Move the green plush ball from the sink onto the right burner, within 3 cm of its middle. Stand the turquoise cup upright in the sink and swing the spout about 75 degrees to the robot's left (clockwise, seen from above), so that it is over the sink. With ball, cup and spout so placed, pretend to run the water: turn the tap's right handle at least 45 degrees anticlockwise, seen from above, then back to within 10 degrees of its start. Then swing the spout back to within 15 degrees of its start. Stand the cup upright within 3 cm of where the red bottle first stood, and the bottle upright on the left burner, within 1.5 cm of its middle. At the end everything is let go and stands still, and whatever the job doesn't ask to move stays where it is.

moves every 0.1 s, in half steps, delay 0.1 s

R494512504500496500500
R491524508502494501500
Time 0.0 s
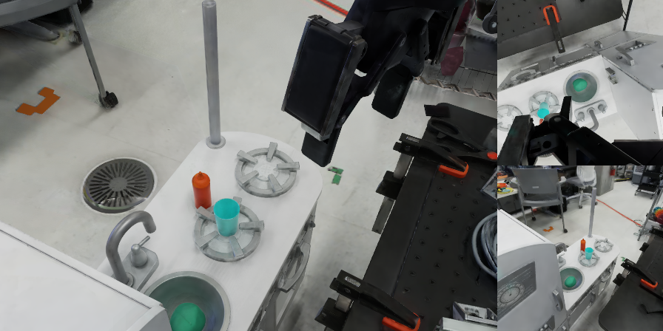C549 R519571313488598487431483429087e635465295

R480548516503488503500
R470570526505480504500
R470576528505478504500
R466584531506476502500
R463586534506476502500
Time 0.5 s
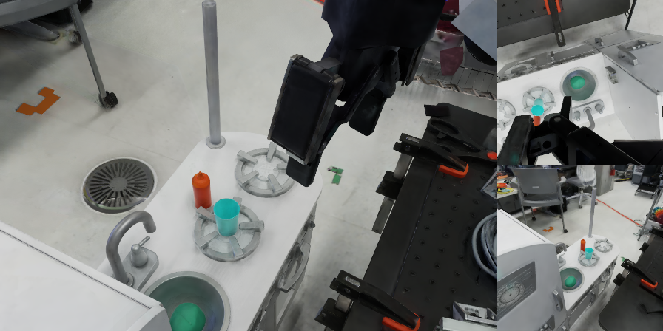C549 R516580315487598488437483424087e629464297

R462590538505474504500
R468568532503480503500
R466568531505478504500
R462570532505476504500
R457578534507472504500
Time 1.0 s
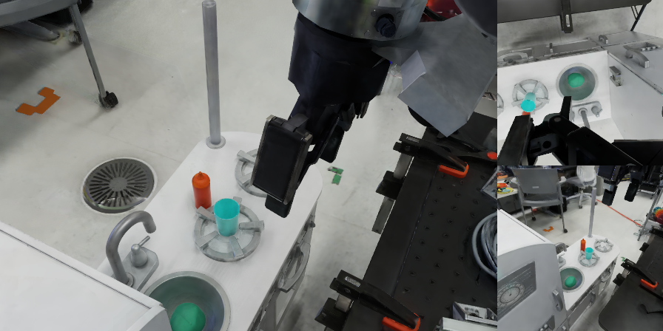C549 R511595320487598489448484416087e613464304

R465562530506478502500
R462568532506478502500
R458572532505476504500
R454582535507472504500
R465566530505478504500
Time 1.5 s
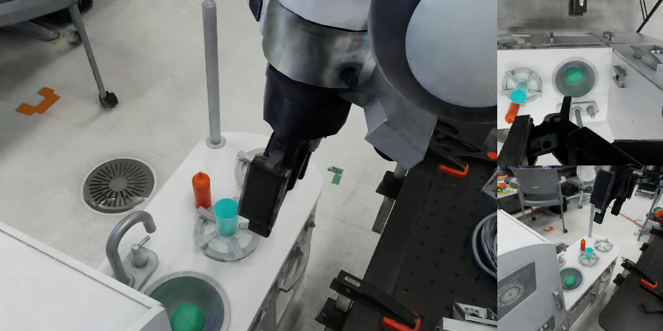C549 R506608323486599490460485409087e599467310

R462572532505478504500
R460576533505474504500
R456584536507470504500
R463568530505476504500
R462572532507476504500
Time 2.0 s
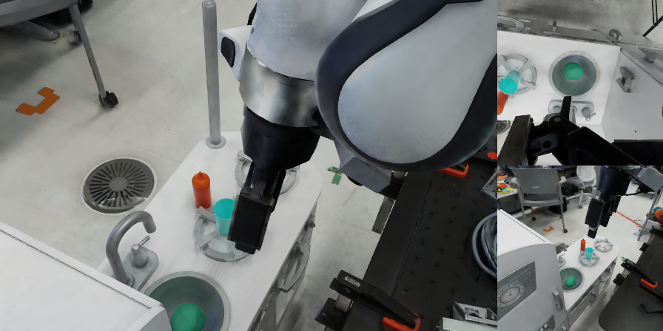C549 R502620327486599491472487405087e587472316

R460576531506474506500
R457584534508470507500
R463568528505476504500
R463574528505476504500
R459578528506472506500
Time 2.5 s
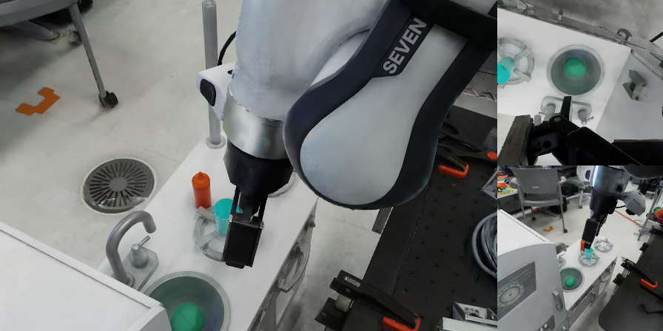C549 R497634330485599491487490401087e574482323

R456588532508468507500
R465572528506474506500
R463576528506474506500
R461580527508470507500
R458588530508466507500
